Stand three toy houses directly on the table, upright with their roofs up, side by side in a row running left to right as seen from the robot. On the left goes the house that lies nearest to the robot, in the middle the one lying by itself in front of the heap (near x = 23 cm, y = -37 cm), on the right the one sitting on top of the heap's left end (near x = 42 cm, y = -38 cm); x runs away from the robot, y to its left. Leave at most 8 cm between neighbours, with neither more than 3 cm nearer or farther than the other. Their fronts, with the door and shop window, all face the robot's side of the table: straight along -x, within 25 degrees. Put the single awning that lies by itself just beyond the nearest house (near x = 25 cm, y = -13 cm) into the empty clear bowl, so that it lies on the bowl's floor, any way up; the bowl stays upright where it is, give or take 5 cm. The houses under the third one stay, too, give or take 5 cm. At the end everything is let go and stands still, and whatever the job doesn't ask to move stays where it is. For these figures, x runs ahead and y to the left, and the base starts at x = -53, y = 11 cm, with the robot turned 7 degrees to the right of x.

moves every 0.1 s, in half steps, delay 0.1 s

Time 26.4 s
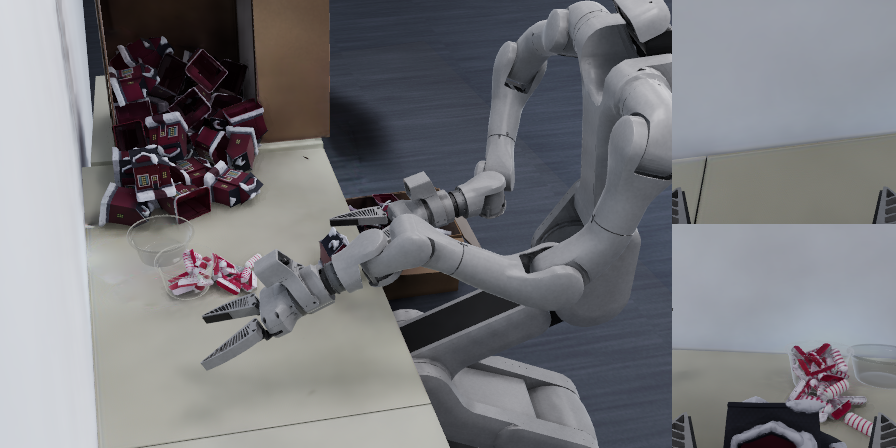C534 R507806698406517472471498596102e619754790 L443799604412547492494506600119e599772606 E500527

R473414486519488481460
R469420482521488479468
R467428478521486479477e455452515
R467434476519484481500e448468503
R478462475519484479500
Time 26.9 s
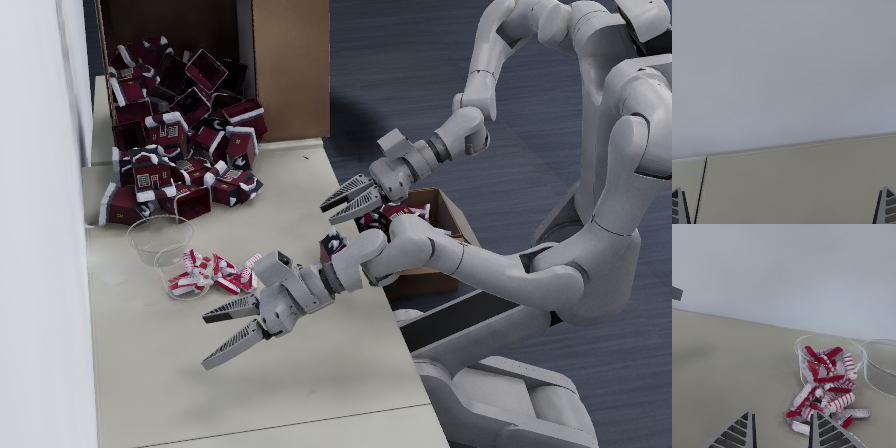C534 R500790695415542469461489592034e608738798 L443799604412547492494506600119e599772606 E500527

R472464474521484479500
R464466472521482479500
R458470473519482481500
R455488475519480477500
R453502477522478473500
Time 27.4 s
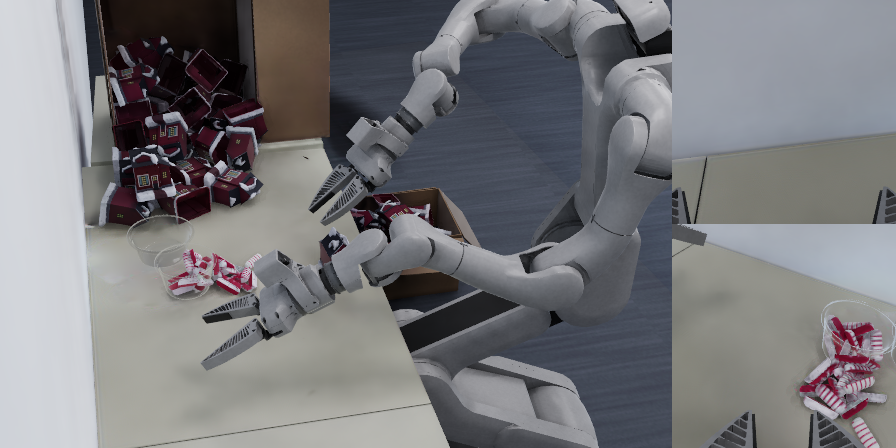C534 R494788692432567470446483583034e588735792 L443799604412547492494506600119e599772606 E500527

R460516493520478471500
R469526508516478469500
R485518541512484467500
R496500564510490469500
R502484564510494473500
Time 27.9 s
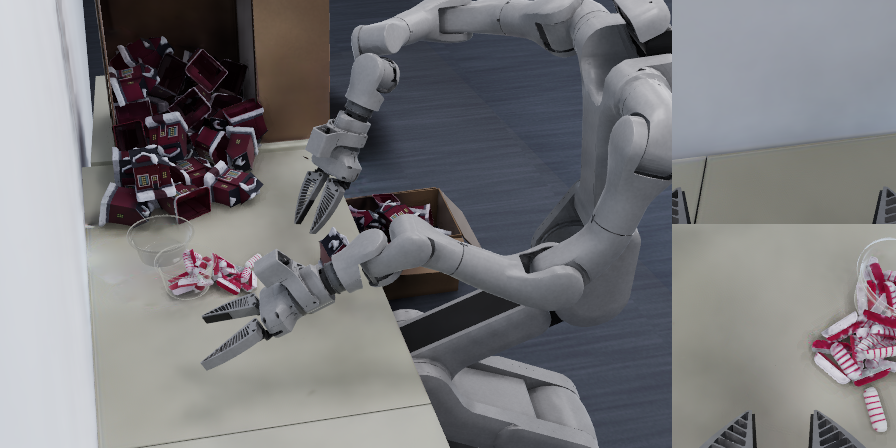C534 R488797697460588474429489569034e568729779 L443799604412547492494506600119e599772606 E500527

R507474553508496474500e467436488
R504474524505496482500e469434488
R486462507505496490500
R489472491
R493478486
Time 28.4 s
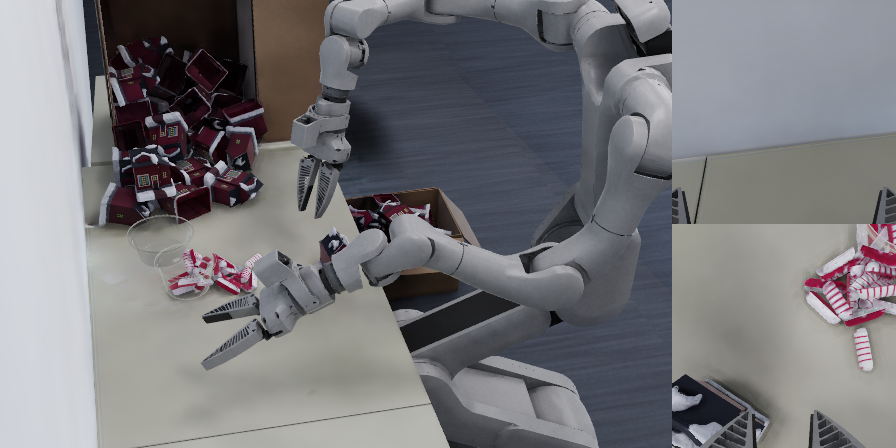C534 R490796708478596481425496566034e561718776 L443799604412547492494506600119e599772606 E500527

R501490488
R503492490
R503492490
R503492490
R501494492
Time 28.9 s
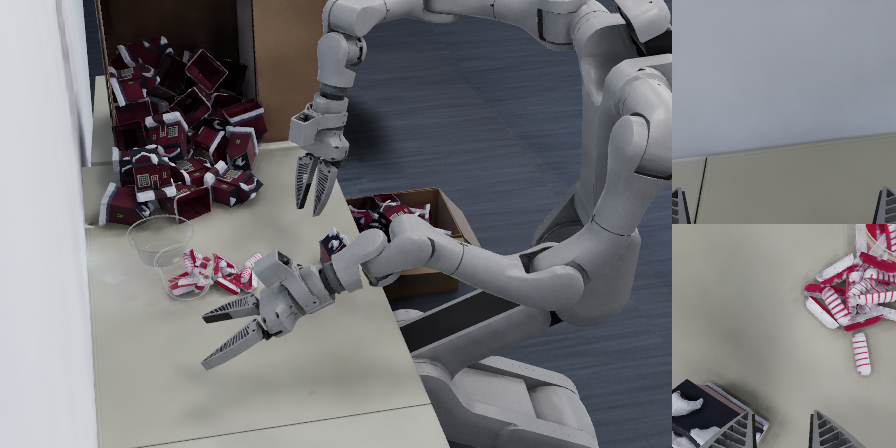C534 R489794708479596480425497566034e560716775 L443799604412547492494506600119e599772606 E500527

R500498496
hold
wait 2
B505498503
B508495506
B512492508
